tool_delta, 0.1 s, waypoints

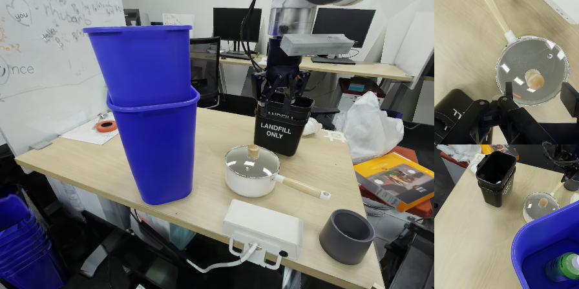R 150 204 491, 1 100 -1, -96 1 -28, 59. Camera 465, 1 53 85, 100 -2 0

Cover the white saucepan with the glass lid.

R503496499499499499499
